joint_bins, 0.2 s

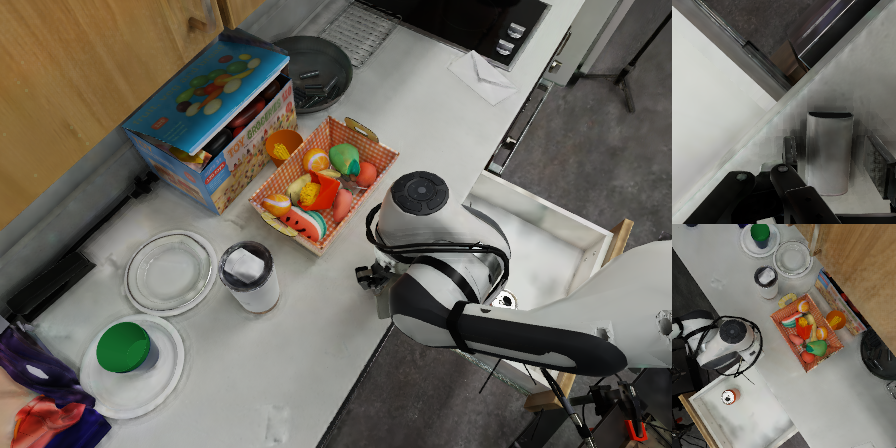R joints 3 31 6 -102 -4 132 39, 651 96 209, -1 0 -100, 48 88 0, 47. Camera 514 348 1004, 34 -29 -89, -64 -77 0

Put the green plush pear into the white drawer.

129 119 128 125 127 126 129 204
